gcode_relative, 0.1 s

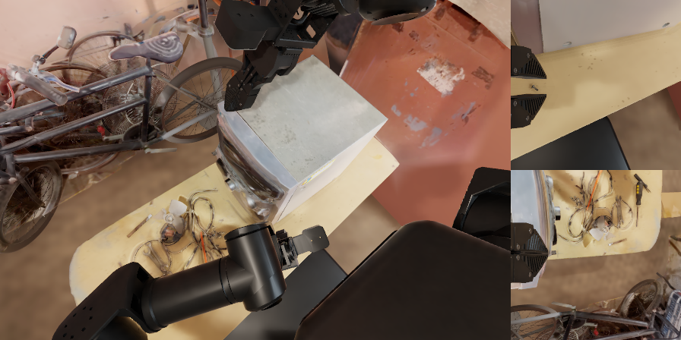R 463 -118 406, 26 42 -87, 97 -14 22, 0. L 206 -87 57, 13 -32 -94, -92 32 -24, 19. Camera 172 54 816, 33 -26 -91, -62 -78 0

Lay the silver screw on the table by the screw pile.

T2 G91 G1 X-0.1 Y0.7 Z-6.0 A3.6 B-0.7 C-5.6 S17.3
